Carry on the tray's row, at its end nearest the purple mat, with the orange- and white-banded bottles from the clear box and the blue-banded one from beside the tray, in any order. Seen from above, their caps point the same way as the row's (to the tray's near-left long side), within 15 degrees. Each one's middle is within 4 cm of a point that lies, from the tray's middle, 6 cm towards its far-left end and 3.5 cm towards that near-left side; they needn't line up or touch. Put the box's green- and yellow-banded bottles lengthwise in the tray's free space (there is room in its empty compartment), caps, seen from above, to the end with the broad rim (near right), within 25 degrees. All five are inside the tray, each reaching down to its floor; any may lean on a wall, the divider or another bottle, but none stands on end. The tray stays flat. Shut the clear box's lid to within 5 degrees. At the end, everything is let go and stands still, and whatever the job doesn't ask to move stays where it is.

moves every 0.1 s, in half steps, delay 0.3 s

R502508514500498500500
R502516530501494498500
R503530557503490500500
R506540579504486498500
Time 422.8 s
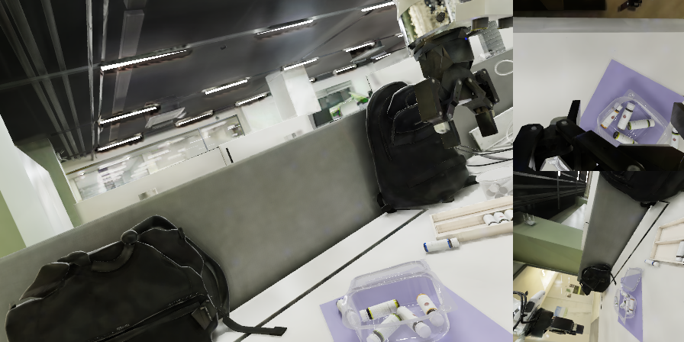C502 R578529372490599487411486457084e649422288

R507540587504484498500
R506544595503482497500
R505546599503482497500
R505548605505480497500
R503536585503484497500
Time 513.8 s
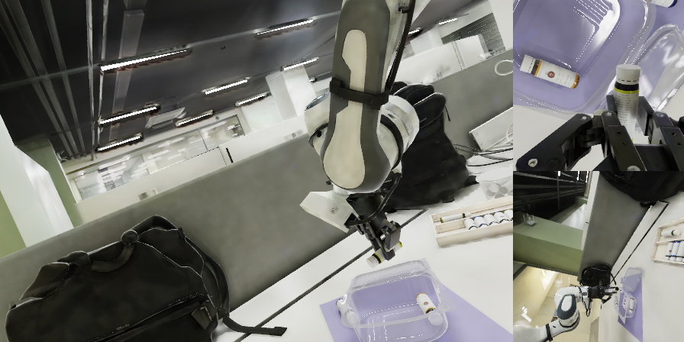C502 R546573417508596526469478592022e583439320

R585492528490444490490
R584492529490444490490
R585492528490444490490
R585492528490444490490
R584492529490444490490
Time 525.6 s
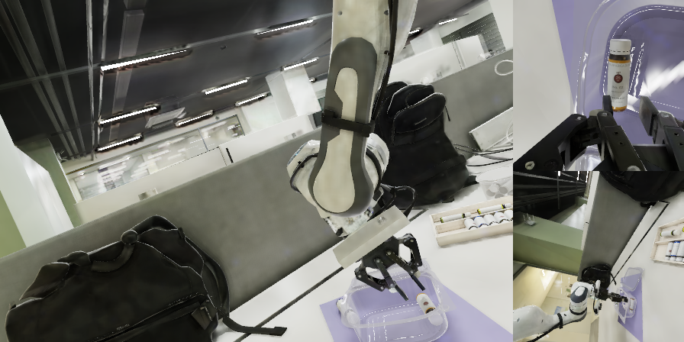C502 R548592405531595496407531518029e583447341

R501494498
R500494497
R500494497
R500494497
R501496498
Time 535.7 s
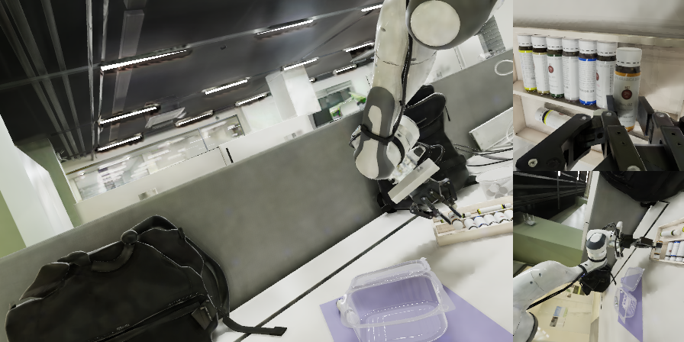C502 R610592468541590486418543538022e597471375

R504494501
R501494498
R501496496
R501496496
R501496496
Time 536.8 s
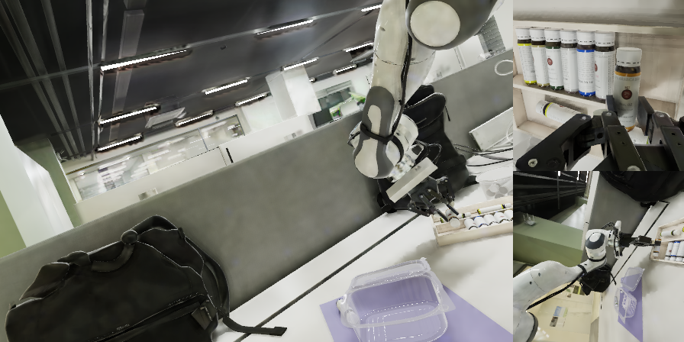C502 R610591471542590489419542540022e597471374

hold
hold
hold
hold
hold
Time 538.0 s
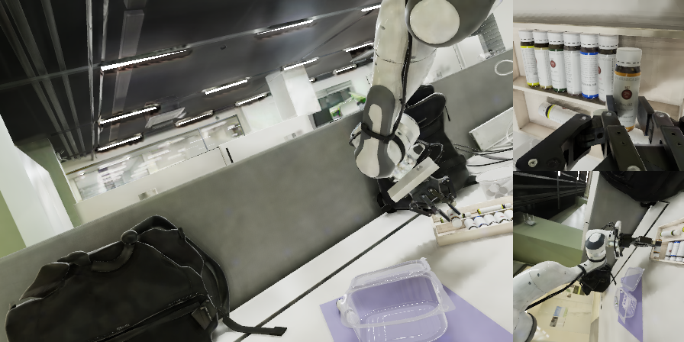C502 R611591470542590489419542540022e597470374

R498526499
R499526502
R499530502
R499532502
R499530502
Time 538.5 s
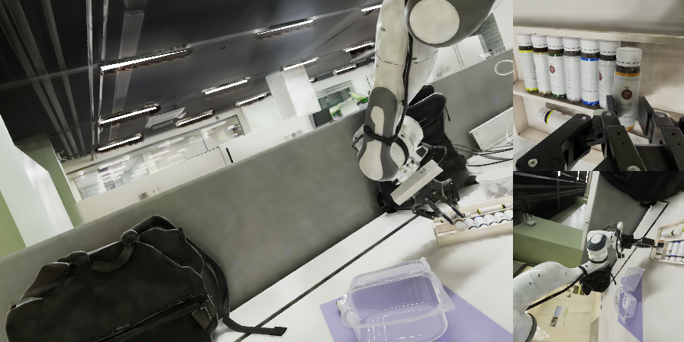C502 R611593468542590489419542540022e597470374

R499526504
R498520506
R497516507
R497516507
R497516507
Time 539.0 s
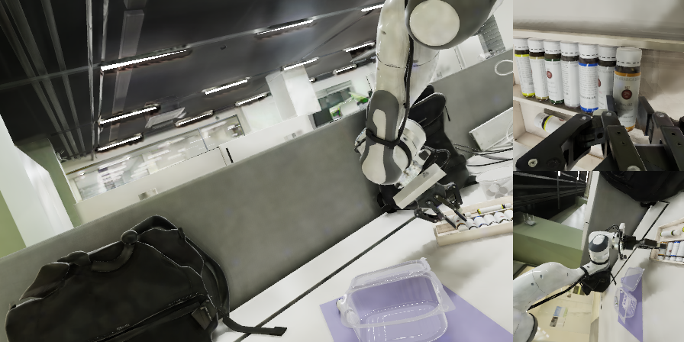C502 R612595467542590489419543540022e596471374

R497514507
R497512507
R497506510
R498502509
R499502507
hold
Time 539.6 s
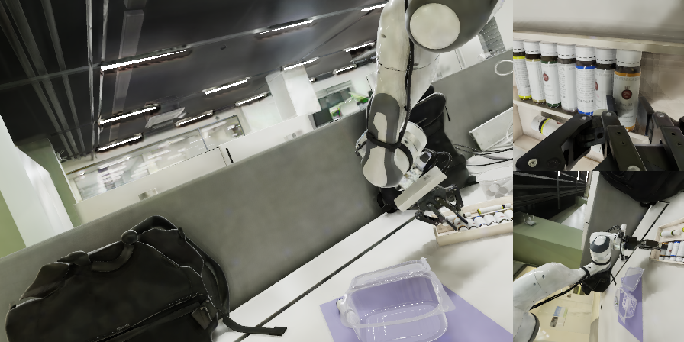C502 R612597467542590489419543540022e596472374

hold
hold
R500500497499502502514
R500500497500502500507
R500500497500502500507
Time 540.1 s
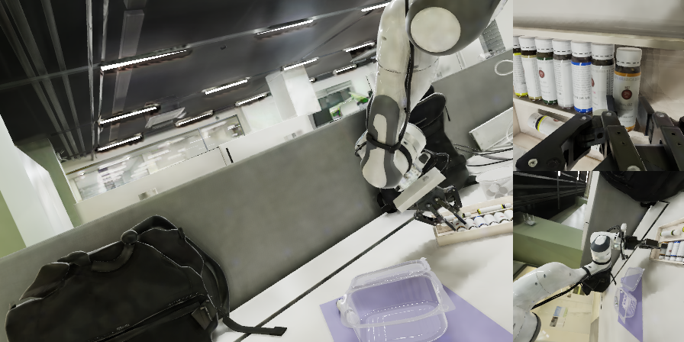C502 R611598468542590489419543540022e596473375

hold
R498500496
R498500496
R498500496
R498500496
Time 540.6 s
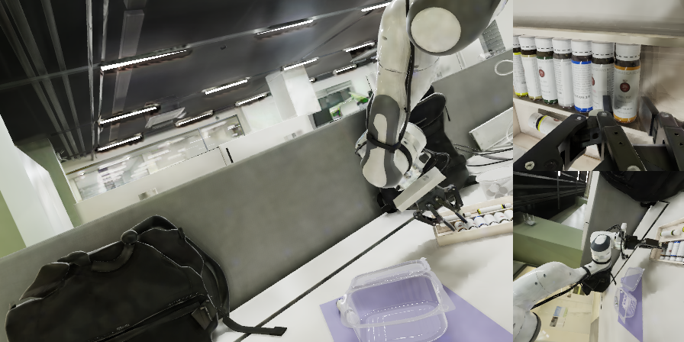C502 R612598469542590489419542541029e597473375

R498500496
R498498496
R498498496
hold
hold
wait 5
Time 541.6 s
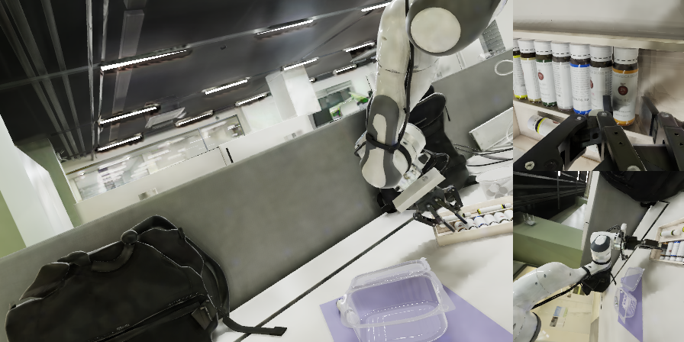C502 R611598468542590489419542541029e596473375

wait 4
R496486502
R490472502
R481462498502508504500
R474456494505518507500
R472458487508530512500
R474462479511540514500
R476466473513546516500
R478468464513548516500
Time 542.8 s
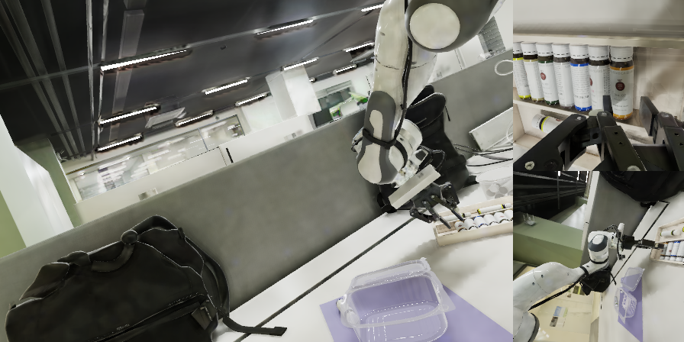C502 R609594468540591488421541546029e596471374

R477470461515550517500
R476470463515550517500
R476472463515550517500
R476474463512550517500
R476478463512550517500
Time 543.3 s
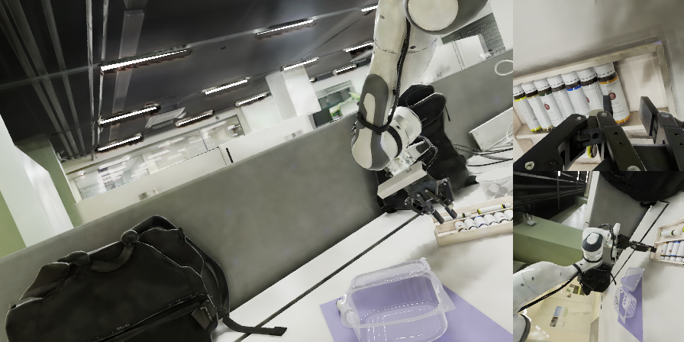C502 R604589465528595486435530570029e597465372

R476480463511552519500
R476480463509552518500
R476480463509552518500
R476482463509552518500
R476482463509552518500
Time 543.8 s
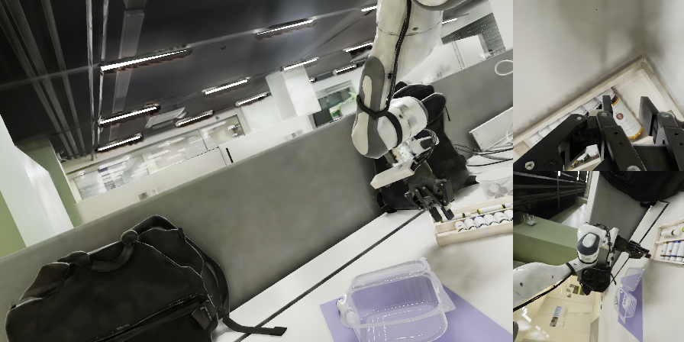C502 R599586460513598484459520589029e599458368

R475484461506552518500
R475484461503552518500
R475484461502552517500
R473484463501552518500
R472484462501552518500
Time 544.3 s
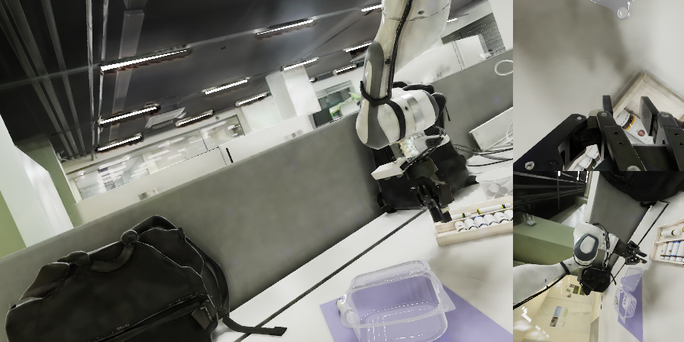C502 R595585454497599485489515598029e601453365

R470484463502552520500
R472484462501552518500
R472484462499552520500
R473484463496552520516
R473484463494552521516
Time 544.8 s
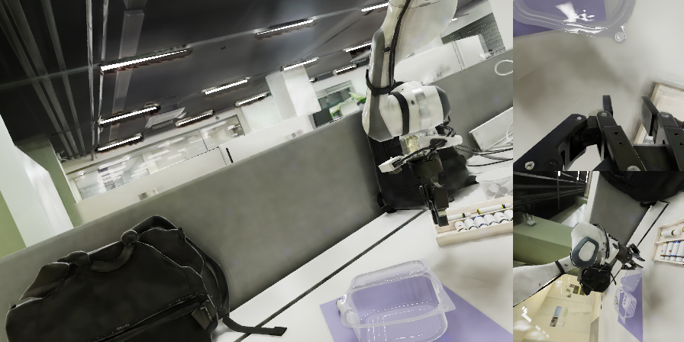C502 R591584449482597486520518596029e603448363

R476484466492550522513
R478484467491550524500
R480484468491550524500
R480484468492550522500
R480482468490550522500
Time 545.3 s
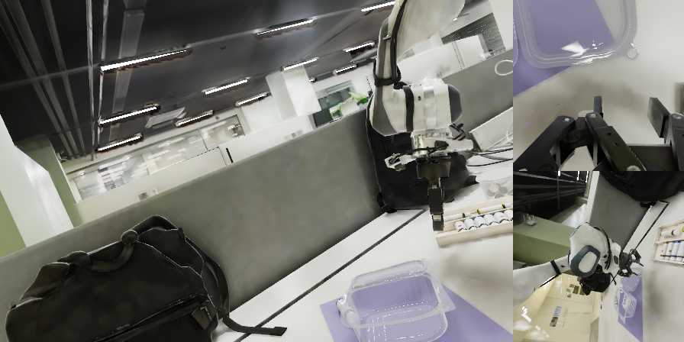C502 R585584442466593489547527584046e605444360

R480482468488550521500
R481482469486548524500
R483484471483546525500
R483486471481544526500
R481484469480544528500
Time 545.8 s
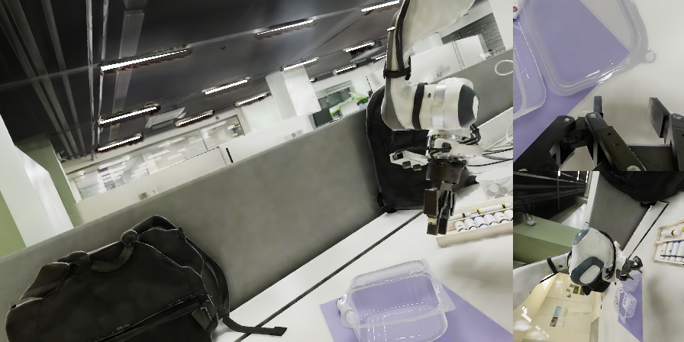C502 R580583437449586494565542564046e608442359

R480484471480544528500
R479486472479544529500
R479486472476540530500
R480488474473538530500
R482494478472536531500
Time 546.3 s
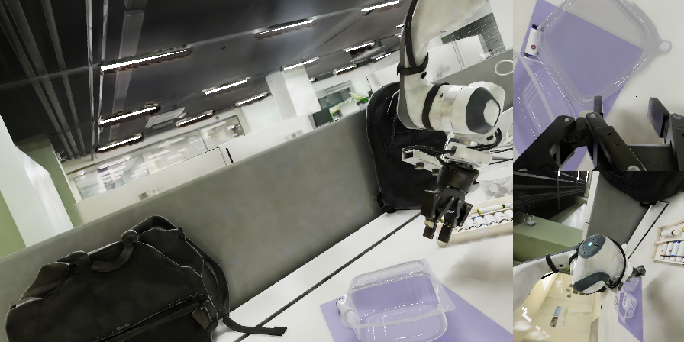C502 R576584432435576501571560538046e611441359

R483500483472536531500
R485512490469534532500
R485524496469534532500
R487534500469534532500
R489538504471532530500
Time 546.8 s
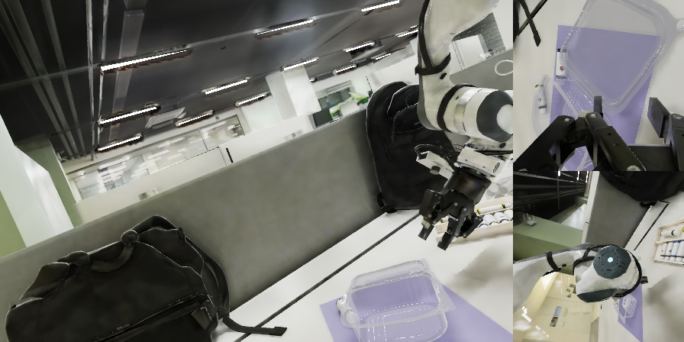C502 R572583428422563506563577510046e614441361

R491532505477524522500
R491528508484514513500
R490522512491508508500
R489520514493506505500e514522521
R487520513
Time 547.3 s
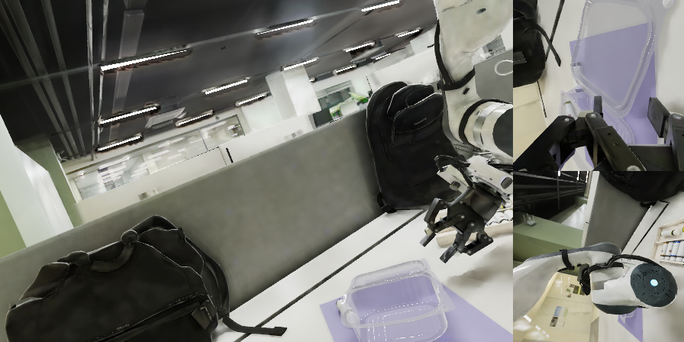C502 R570587426414549512547587485046e616447368

R490524512
R494524513
R496520512
R498516512
R500512510
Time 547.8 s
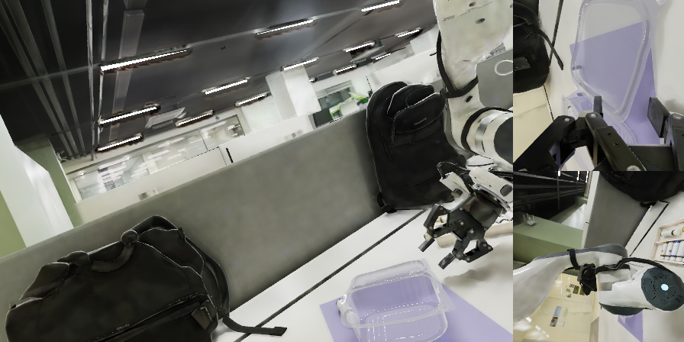C502 R568590427413547513544588481046e616450370

R500508510
R500508510
R501508508
R502510507
R502508504
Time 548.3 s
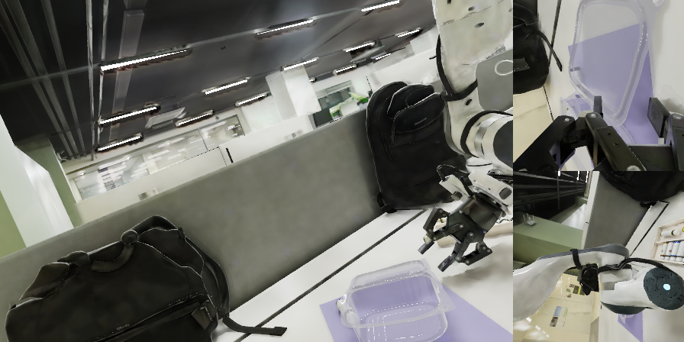C502 R567591427412546513544588481046e616451371

R500504500
hold
hold
hold
hold
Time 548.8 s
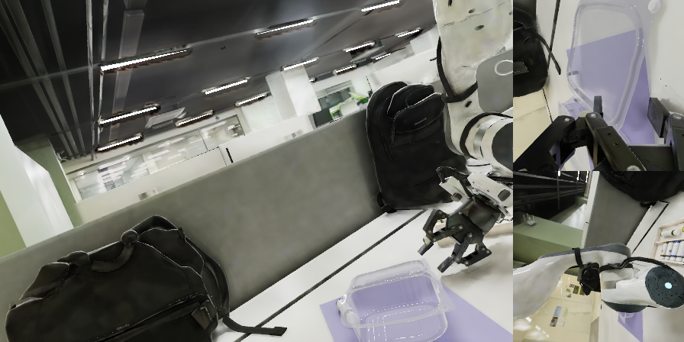C502 R568592428413547514544588480046e617452372

R493498499
R485500503
R478502505
R472504509
R471506510
R468508510
R470508509501498498500
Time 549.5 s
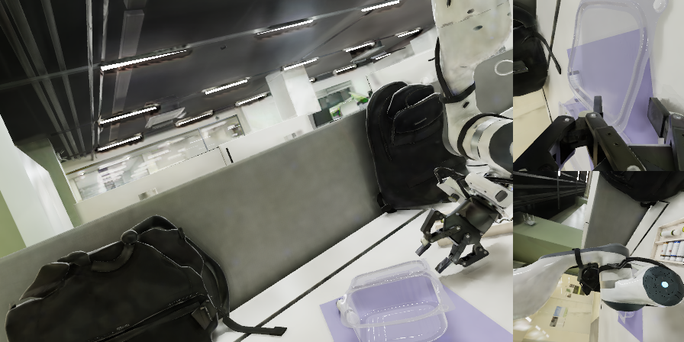C502 R566592429413547513544588481046e616452372

R470508509
R478496505515492504500
R486486504529488508500
R494476501542482511500
R498468496548480513500
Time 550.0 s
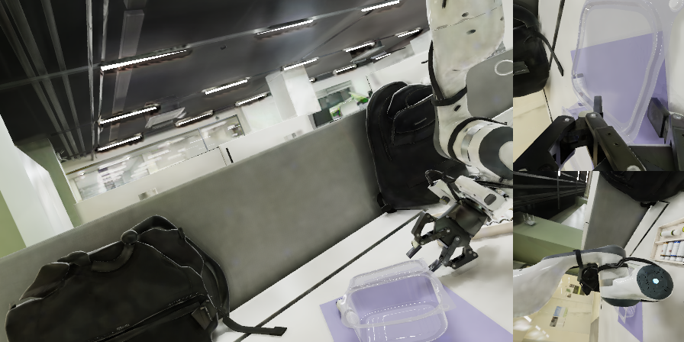C502 R562592430413547513544588482046e615453372

R503466493552478509500
R509464489553478504500
R509462482554476500500
R506458477554476500500
R505452471552474499500
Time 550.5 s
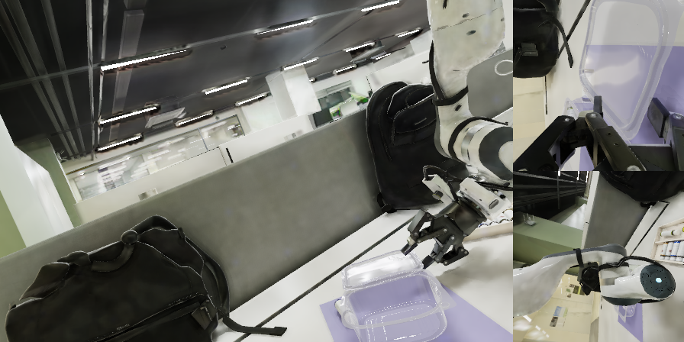C502 R559589431410541513542590508046e616453373

R505450465554472497500
R504452460552470496500
R504454454552468496500
R503456451552468496500
R505458450551468497500
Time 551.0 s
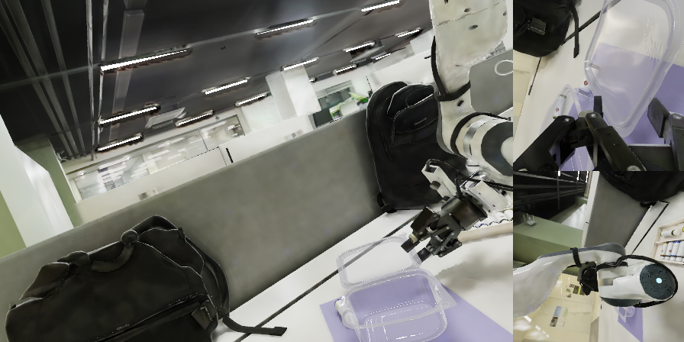C502 R560585431409538513540581542046e616451371

R503460448551468497500
R504460447551468497500
R501462447551468497500
R500460446551468497500
R498460445552468499500
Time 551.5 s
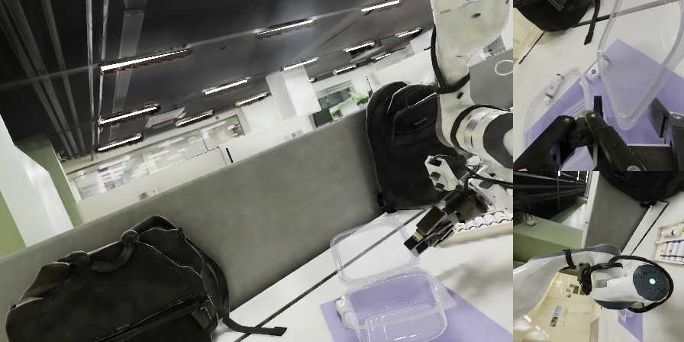C502 R559581427408538510534562571046e616448369

R500460443552468499500
R499460440552468499500
R498458439551468497500
R497456441551468497500
R495452442551470497500
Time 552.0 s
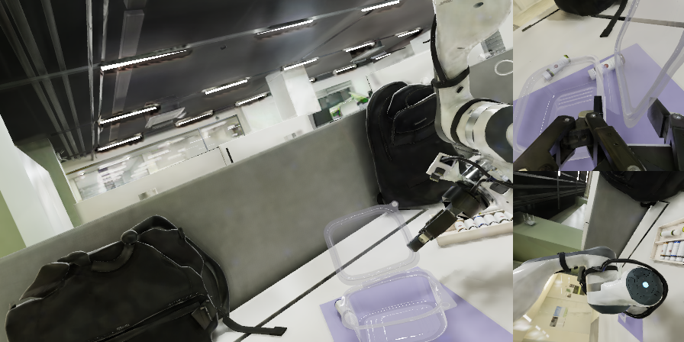C502 R558578422408538507522535591046e616444365

R495454449551470495490
R494456454552468493490
R492464455552468490493
R489472453552468490500
R490486446550468489500
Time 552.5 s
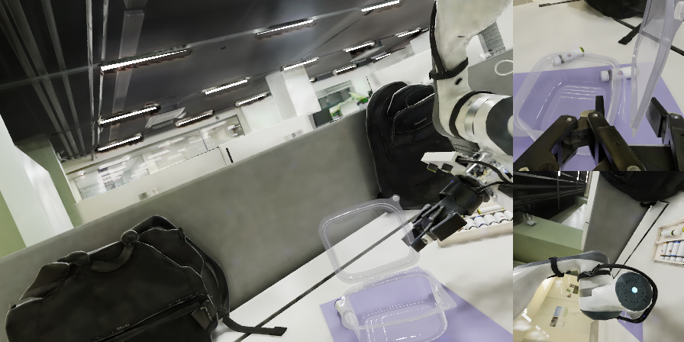C502 R556573416408538504506505600039e616440361

R489498440550468489500
R490510436550468489500
R492514434546470491500
R494510447536478493500
R495508455532482495500
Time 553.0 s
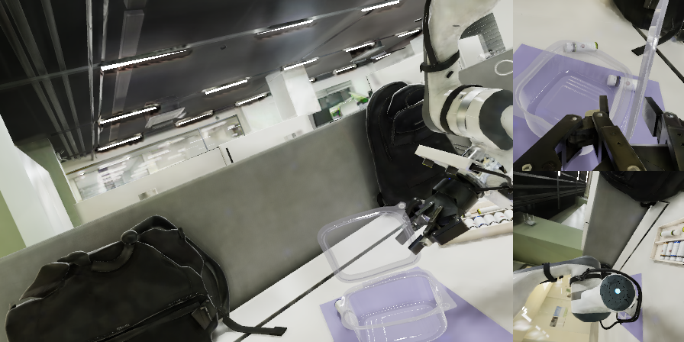C502 R553572411410543500488474596035e614437356

R496508463529486495500
R496508466527486496500
R497508469524488496500
R497504475520490498500
R497504475518492497500
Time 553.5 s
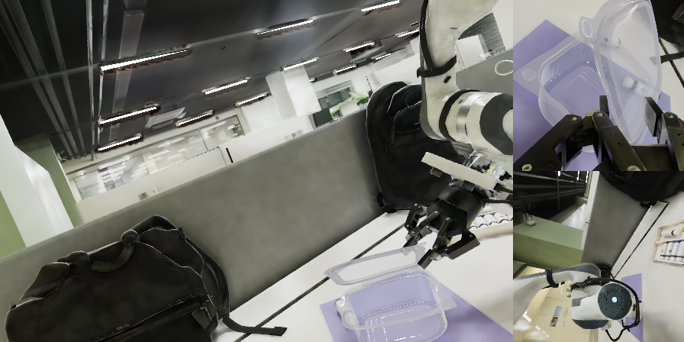C502 R551576405412547497475457587035e612437355

R497508475518492497500
R497510475520490498500
R496508476518492497500
R499506482513494497500
R500504484508496499500
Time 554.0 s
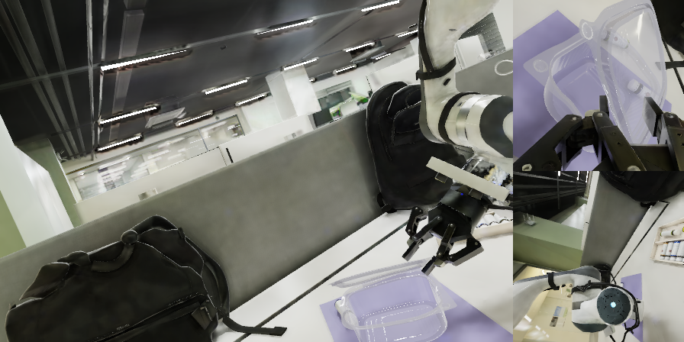C502 R551578402413549497468448579035e611437355

R501502486506498499500
R500502487
R500502487
R502500488
R502498491
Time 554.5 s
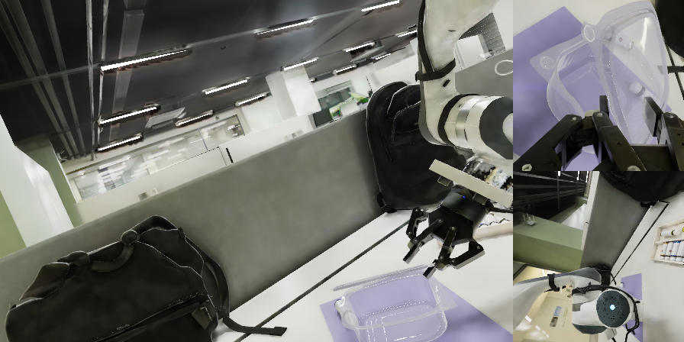C502 R550579401413550497466444575035e611437354

R503496497
R502496501
R503494503
R503494503
R502494501
